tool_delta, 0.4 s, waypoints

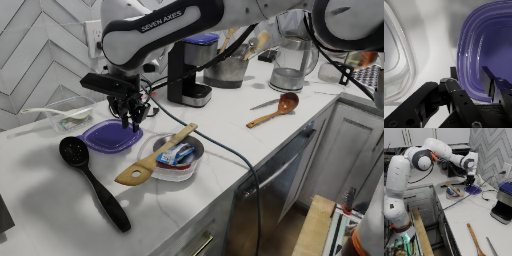R -159 408 642, 1 100 0, -89 1 46, 34. Camera 468, 3 53 85, 100 -6 0

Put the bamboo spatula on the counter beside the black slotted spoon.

R505343419499501508507
